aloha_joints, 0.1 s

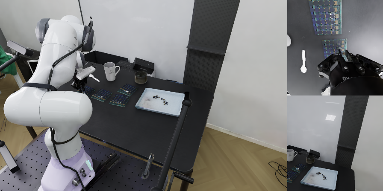R joints 20 56 18 -90 -25 141 -30, 542 396 38, -1 -2 -100, -99 16 1, 24. Camera -285 -437 862, 71 31 -63, 39 -92 -1
[0.357, 0.982, 0.309, -1.572, -0.437, 2.465, -0.532, 0.27]

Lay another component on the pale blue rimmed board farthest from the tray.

[0.360, 1.027, 0.321, -1.518, -0.444, 2.465, -0.586, 0.00]
